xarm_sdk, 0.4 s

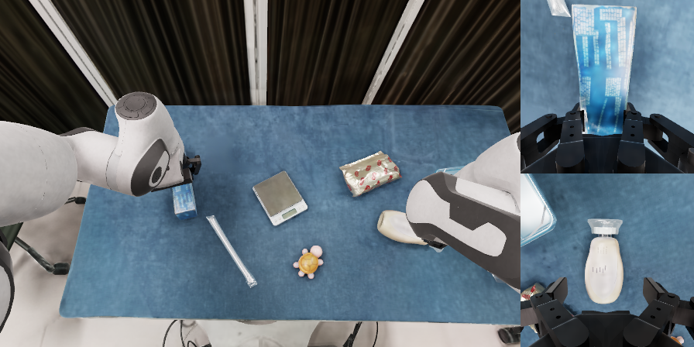R 372 -400 130, 0 1 -100, -93 36 0, 85. L 518 180 46, 0 0 -100, -23 97 0, 35. Camera 179 -34 851, 40 1 -92, -2 -100 -2
right.set_servo_cartesian([372.3, -400.0, 130.2, 179.7, 0.3, -110.9])
right.set_gripper_position(849)
left.set_servo_cartesian([517.7, 180.4, 46.3, 180.0, -0.2, -166.7])
left.set_gripper_position(346)

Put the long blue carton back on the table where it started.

right.set_servo_cartesian([372.5, -400.0, 130.3, 179.8, 0.3, -110.9])
right.set_gripper_position(850)
left.set_servo_cartesian([529.2, 178.0, 30.7, 179.9, -0.1, -166.9])
left.set_gripper_position(4)
